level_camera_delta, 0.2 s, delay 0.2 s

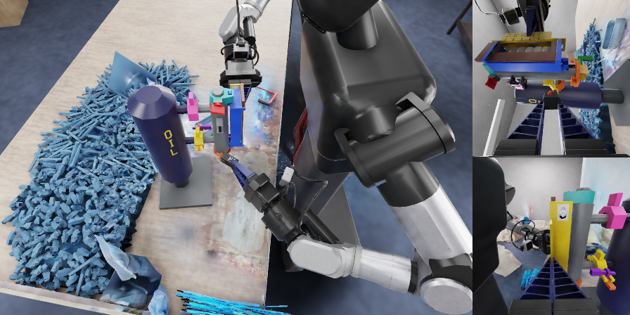R 17 552 525, 7 0 -100, -100 0 -7, 3. L -5 620 369, -60 -12 79, -8 99 9, 24. Camera 887, 0 85 53, 100 0 0

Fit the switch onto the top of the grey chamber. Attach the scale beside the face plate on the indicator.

R500510501500500500497 L500500500500500500476
